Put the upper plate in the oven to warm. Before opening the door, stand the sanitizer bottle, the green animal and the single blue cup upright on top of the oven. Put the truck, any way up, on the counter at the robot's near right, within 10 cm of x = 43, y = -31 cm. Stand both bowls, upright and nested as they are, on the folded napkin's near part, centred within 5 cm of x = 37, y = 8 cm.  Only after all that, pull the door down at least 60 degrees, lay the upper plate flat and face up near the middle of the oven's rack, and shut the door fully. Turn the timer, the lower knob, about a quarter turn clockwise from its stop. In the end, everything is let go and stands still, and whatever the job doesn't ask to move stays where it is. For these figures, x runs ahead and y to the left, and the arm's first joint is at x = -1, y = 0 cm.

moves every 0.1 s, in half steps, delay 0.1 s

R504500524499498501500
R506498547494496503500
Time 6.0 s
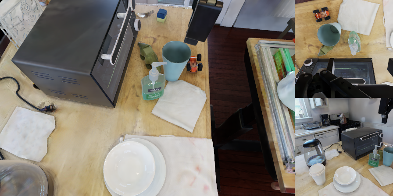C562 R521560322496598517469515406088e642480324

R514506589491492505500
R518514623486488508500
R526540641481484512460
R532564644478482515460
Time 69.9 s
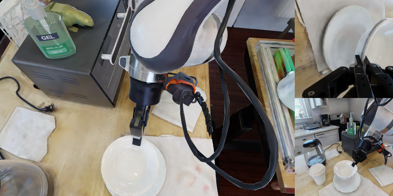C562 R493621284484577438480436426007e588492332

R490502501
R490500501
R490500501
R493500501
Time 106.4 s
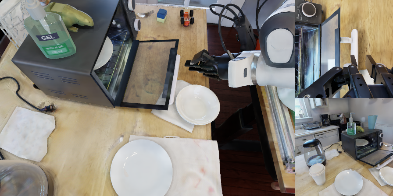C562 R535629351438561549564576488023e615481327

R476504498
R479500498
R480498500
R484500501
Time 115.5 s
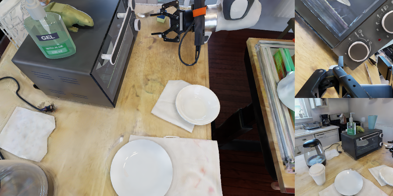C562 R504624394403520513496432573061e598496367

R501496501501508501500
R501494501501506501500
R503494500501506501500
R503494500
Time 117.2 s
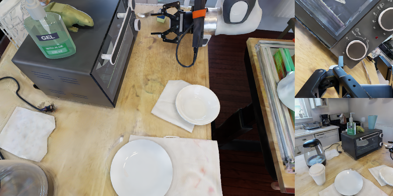C562 R504623394403519516499432573061e597496367

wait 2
R477504505
R456506509
R440510513
R432516515
R435526515
R436534514
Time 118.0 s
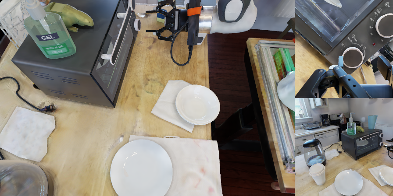C562 R498620396403517517500431572061e597497367

R450536509497498494500
R464536506497500494500
R474534505497500494500
R480532502
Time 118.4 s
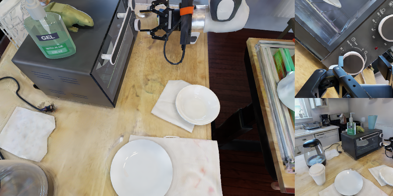C562 R494621397403517516500431572061e595498367

R482530504
R483528502
R483524502499500496460
R489518503499500499460
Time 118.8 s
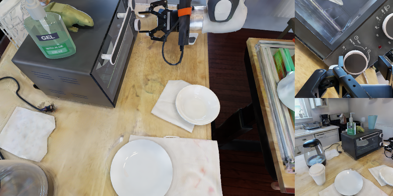C562 R492623397403519516499432573058e594499368

R494510503499500499460
R500504506500500500460
R504496510500500500460
R504496510500500500460
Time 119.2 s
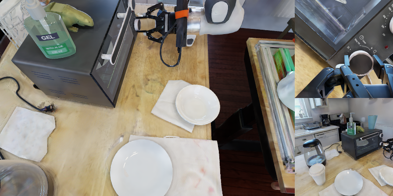C562 R491625396403519516499432573043e592500369

R504496510500500500460
R504496510
R504496510
R504496510
R504496510
R504496510490502501490
R504496510479504504490
R504496510457508508490
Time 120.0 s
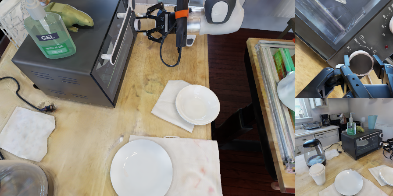C562 R491625396403519516499434575044e592500369

R504496510442512509490
R505496509423516512490
R505498509412518515490
R505498509402518516490
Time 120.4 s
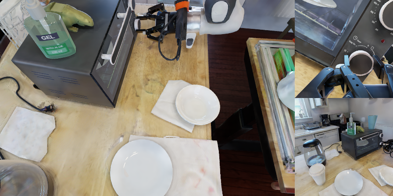C562 R491625396403520516508462592044e593500370

R505498509398520517490
R504498507396520519490
R506498506396520519490
R504498504398518517490
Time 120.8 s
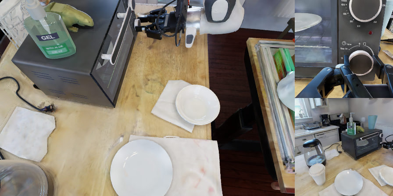C562 R491625397403520517520513597044e596501372

R504498504401518518490
R504498504412516515490
R504498502422514514490
R504498502439510511490
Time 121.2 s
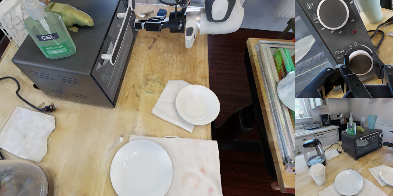C562 R492625397403520517525556579044e598502375

R504496502453506509490
R503496500469504505490
R503496500482500504490
R503496500490498501490e518502516
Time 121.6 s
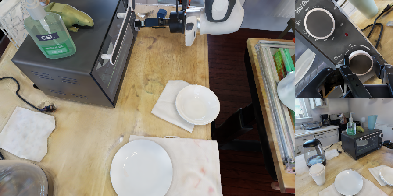C562 R492625397403519517526570567044e599502377

R503496500493498501490
R503496500
R503496500
R503496500
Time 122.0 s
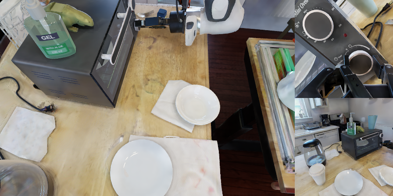C562 R492625397403520517526571565044e600503378

R503496500
R503496500
R503496500
R503496500
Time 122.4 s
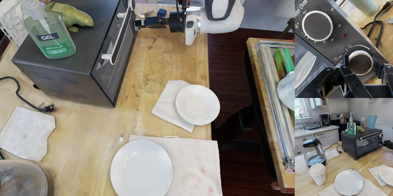C562 R492625397403520516525572564044e601503379

R503496500
R503496500
R503496500
R503496500
R503496500
R503496500501500501515
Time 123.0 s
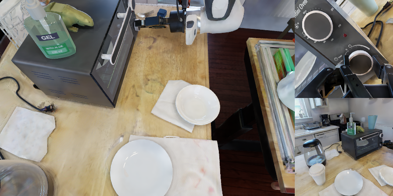C562 R492625397403520516525572565044e601503379

R503496500501500501515
R503496500501500501515
R503496500501500501509
R500496497
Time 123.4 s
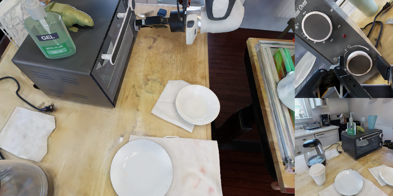C562 R492625398403520516525572565058e601503379

R500498494
R500498494
R500500494
R500500494
